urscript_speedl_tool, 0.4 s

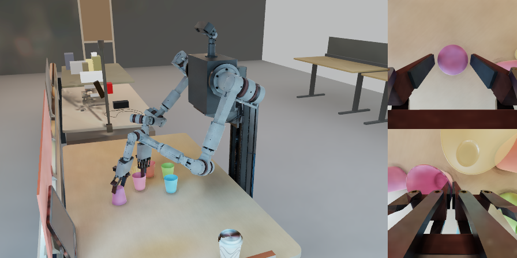R -278 888 1677, -7 99 -11, 55 13 82, 3. L -385 879 1522, -31 94 14, 39 -1 92, 67. Base. Head 0 50. Camera 956, 0 34 94, 100 0 0

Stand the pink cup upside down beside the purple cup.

speedl(in_tool([0.007, -0.003, -0.083, -0.02, 0.01, 0.00]), a=5) # right
rq_move(255) # right
speedl(in_tool([0.010, 0.003, -0.030, -0.01, -0.01, 0.02]), a=5) # left
rq_move(20) # left
set_base([0.000, 0.000, 0.000])
set_head([0.00, 0.00])
